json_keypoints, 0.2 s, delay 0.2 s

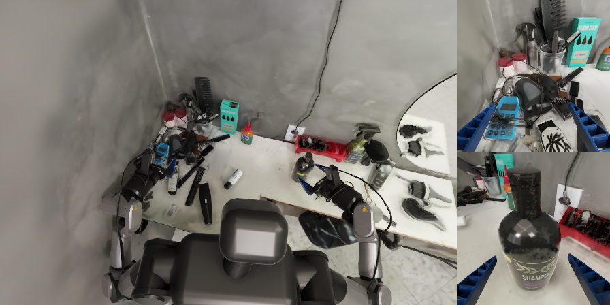R 437 -300 75, 72 60 -35, 64 -77 0, 101. L 441 318 117, 93 -25 -27, -25 -97 0, 101. Camera -107 27 1081, 52 2 -85, 7 -100 2
{"right": {"points": [349.8, -371.1, 116.5, 398.3, -252.9, 74.8, 475.3, -346.2, 75.3]}, "left": {"points": [329.3, 348.0, 148.4, 425.7, 259.9, 116.8, 456.5, 377.0, 116.3]}}

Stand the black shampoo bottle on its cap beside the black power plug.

{"right": {"points": [375.8, -347.2, 104.5, 425.0, -230.2, 63.4, 499.8, -319.8, 63.5]}}
